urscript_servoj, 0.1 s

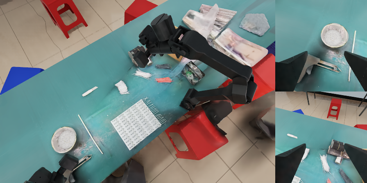R joints -1 69 74 -44 1 -1, 351 -317 294, 77 -2 -64, -1 -100 2, 86. L joints 1 80 60 -34 2 2, 366 311 157, 59 -3 -81, -4 -100 1, 82. Camera 150 3 785, 18 -27 -95, -84 -55 -1
servoj([-0.0100, 1.2081, 1.2828, -0.7680, 0.0125, -0.0202]) # right
rq_move(0) # right
servoj([0.0164, 1.3948, 1.0439, -0.5898, 0.0382, 0.0366]) # left
rq_move(12) # left

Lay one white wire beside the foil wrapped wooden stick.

servoj([0.0128, 1.3725, 1.0483, -0.6162, 0.0094, -0.0030]) # left
rq_move(1) # left
